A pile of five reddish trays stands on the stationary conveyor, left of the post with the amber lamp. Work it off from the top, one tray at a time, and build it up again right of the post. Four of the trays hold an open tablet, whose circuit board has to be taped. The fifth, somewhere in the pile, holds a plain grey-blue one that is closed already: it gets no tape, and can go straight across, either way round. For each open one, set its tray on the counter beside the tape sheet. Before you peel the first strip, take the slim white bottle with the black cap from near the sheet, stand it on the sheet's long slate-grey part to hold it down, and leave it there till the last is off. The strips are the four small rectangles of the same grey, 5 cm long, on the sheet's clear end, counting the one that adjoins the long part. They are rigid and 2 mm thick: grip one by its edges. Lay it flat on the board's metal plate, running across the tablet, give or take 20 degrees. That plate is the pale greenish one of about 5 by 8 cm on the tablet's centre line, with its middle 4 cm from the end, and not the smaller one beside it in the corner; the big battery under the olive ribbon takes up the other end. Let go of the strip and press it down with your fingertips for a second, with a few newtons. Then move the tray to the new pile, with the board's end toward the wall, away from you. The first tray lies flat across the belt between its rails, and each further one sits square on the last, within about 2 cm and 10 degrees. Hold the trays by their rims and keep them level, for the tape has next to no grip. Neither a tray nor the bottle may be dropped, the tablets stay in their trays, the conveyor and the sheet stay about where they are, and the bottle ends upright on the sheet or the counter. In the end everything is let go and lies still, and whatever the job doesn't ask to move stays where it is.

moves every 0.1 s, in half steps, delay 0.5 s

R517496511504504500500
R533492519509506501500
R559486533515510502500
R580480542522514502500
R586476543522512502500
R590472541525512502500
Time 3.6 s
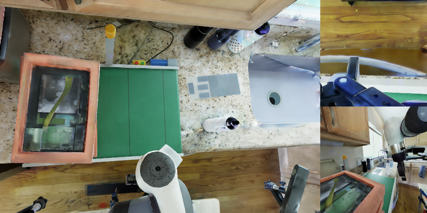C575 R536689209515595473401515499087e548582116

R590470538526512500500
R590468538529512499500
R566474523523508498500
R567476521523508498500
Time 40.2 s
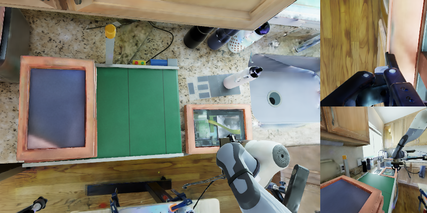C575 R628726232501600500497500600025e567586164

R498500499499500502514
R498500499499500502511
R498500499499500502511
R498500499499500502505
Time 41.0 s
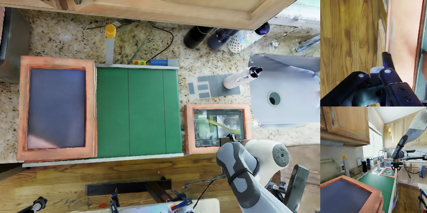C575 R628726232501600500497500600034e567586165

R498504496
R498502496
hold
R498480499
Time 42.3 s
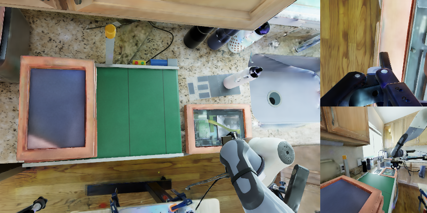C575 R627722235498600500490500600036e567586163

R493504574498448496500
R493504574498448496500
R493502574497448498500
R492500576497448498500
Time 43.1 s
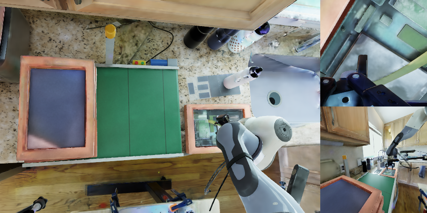C575 R621717253499600501441498581073e566588169

R495500575498446496500
R498500574498448496500
R498500574498448496500
R500500574496448495500
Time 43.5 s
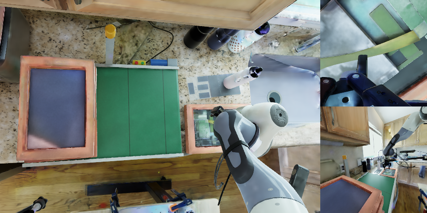C575 R618717264499600501421498562073e567591175

R502502575497448493500
R502502575497446493500
R502506575497446493500
R503510573497446493500
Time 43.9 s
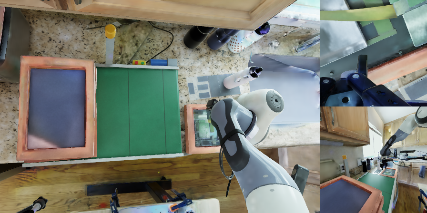C575 R614717274498600501407497537073e569595180

R509538560497458493500
R513558544497472493500
R515570529497482493500
R517562522498488492500
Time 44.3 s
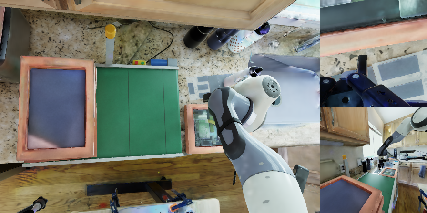C575 R612717283497600501401497514073e570598185

R518550521501492491500
R517538518501494491500
R516530515501496491500
R516524512501496491500
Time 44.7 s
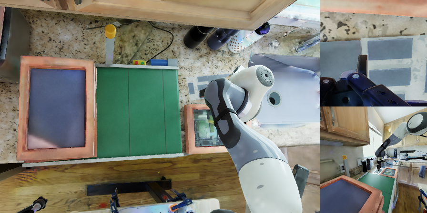C575 R610722292496600500400496491073e572605191

R516520512501496491500
R516518512503496492500
R516518512503496492500
R514518511503496492500
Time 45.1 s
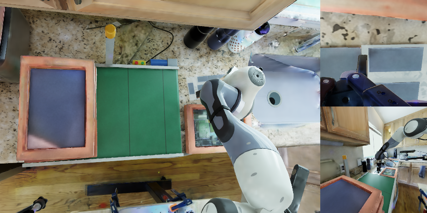C575 R610730293496600499401496488073e574609195

R514518511501498491500
R514514511501498491500
R514514511501498491500
R514514511501498491500
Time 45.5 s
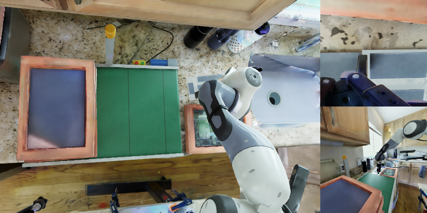C575 R610734293497600499401496487073e574611196

R514514511501498491500
R514514511501498491500
R511512509502500494500
R507512507
R506512506
R504510505
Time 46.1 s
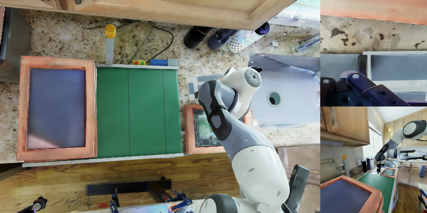C575 R610735293497600499401496487073e574611197

R504510505
R505510503
R503510502
R503510502
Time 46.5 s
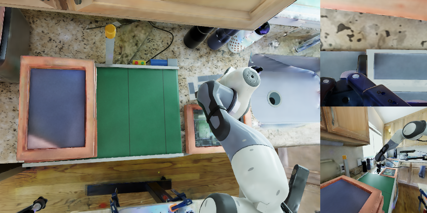C575 R611735294499600500401499486073e575612197

R503510502
R503510502
R503510502
R503510502
R503506502
R503502502
R503502502501502498460
R503502502501502498460
R503502502501502498460
R495510497497500501460
R496510495497500501460
R496510495497500501460
R496510495497500501460
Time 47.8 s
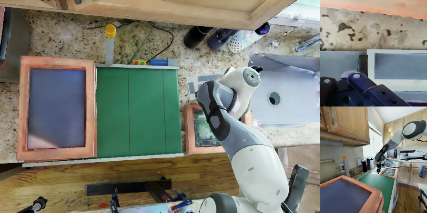C575 R612735295500600500401500486063e575612197

R496510495
R496510495
R496510495
R496510495
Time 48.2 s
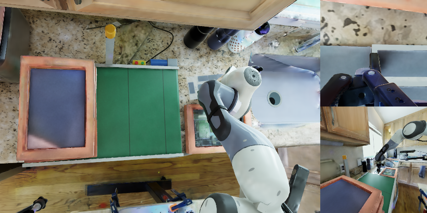C575 R612734295500600501401500486053e575612197

R496496495
R496482495
R496456495
R496428495
R494400484497492501490
R489378472497482501490
R487396454497466501490
R483422437497456501490
R483454423497450501490
R480472416497446501490
R482478417497446501490
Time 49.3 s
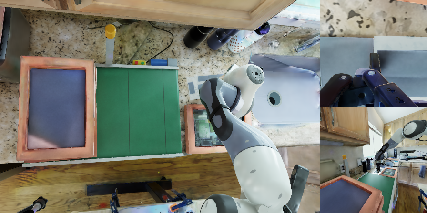C575 R613729296500600501401500484053e574610196

R481476422500446500490
R482474424501446498490
R482472424501444498490
R481470422501444498490
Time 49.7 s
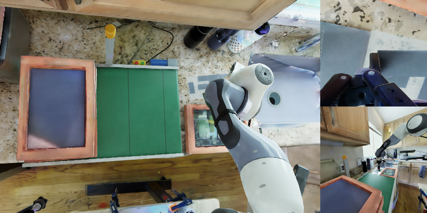C575 R612721293500600501405501467053e573605191

R481470422501446498490
R483470423501446498490
R483472423501446498490
R483472423501446498490
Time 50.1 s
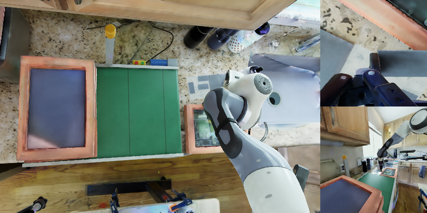C575 R610722285499600500418499443053e574601186

R484474421501446498490
R486474422501446498490
R486474422502446497490
R486474422502446497490
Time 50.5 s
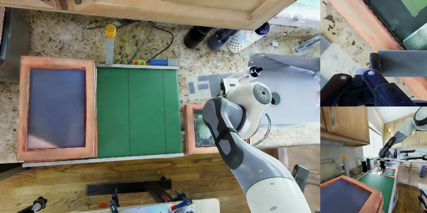C575 R609722276499600500439499420053e573596181

R483474423500446496490
R484482425499450497490
R486490432499456497490
R490494441502464497490
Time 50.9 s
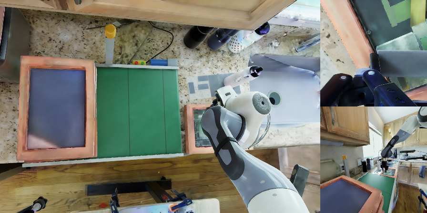C575 R607722270498600500460499408053e572593177

R493498455502478497490
R495498463502486497490
R495498471499492497490
R497498475
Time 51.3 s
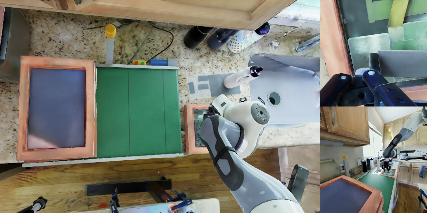C575 R605722261499600500489499401053e570590172

R498500477
R500502481
R499500483
R501498484
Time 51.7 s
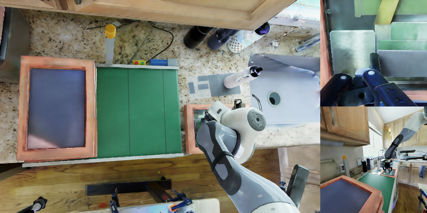C575 R605725258499600500500500400053e570589171

R500494486
R500492486
R501490487
R501490487
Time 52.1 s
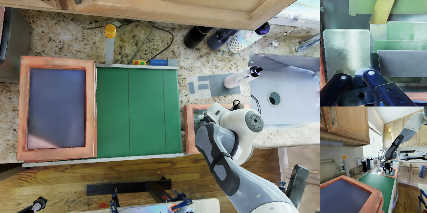C575 R604727257499600500502500400053e570589171

R501490487
R500488488
R499488490
R499490494
R499494497
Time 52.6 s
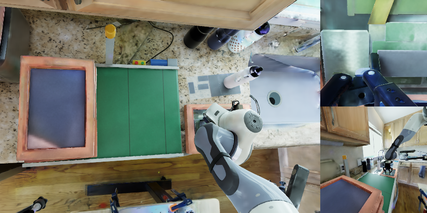C575 R604728256499600500502500400053e570590171

hold
hold
R499504502
R499504502
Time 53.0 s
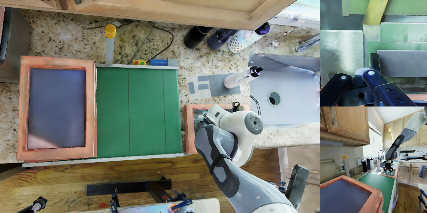C575 R605727255500600500503500400053e570589170

R499504502
R499504502
R499504502
R499504502
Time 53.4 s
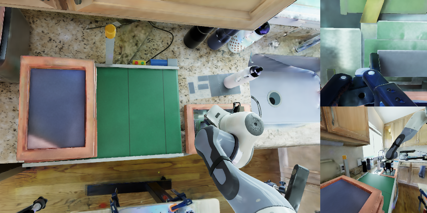C575 R604726254500600500503500400053e569588169

R499504502
R499504502
R499510502
R501516503
R500518504
R501518506
R503512507503500499520
R502508508503500499520
R503504507503500499520
R503502507501500498513
R503502507
R503502507
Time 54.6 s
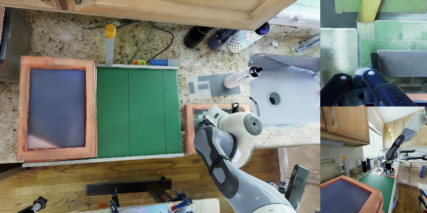C575 R604727254499600499503499400053e569589170

R503502507
R502502504
R502502504
hold
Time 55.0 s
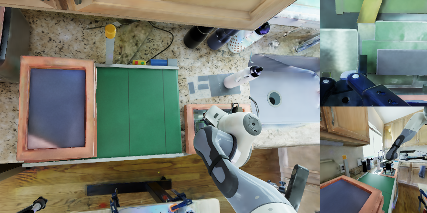C575 R604728254499600499503499400073e570589170

hold
R500490504
R497482505
R497478505
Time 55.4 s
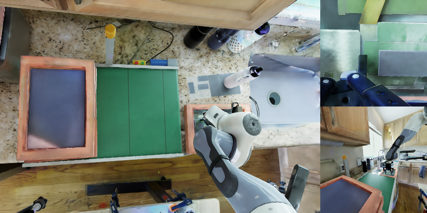C575 R604728254500600500503500400073e570589170

R496474502
R495476497
R494478494
R494480491497502501460
R493480488497502501460
R493482488497502501460
